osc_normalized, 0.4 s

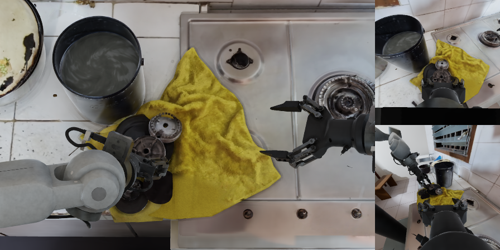R 446 -170 171, 19 83 -53, 97 -26 -5, 89. L 425 63 77, 43 -21 -88, -38 -92 4, 75. Camera 125 -22 1222, 30 0 -95, 1 -100 0

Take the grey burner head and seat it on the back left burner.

[0.027, 0.116, -0.002, 0.243, 0.089, -0.005, -1.00, 0.050, -0.084, 0.120, -0.439, 0.052, 0.114, 0.24]
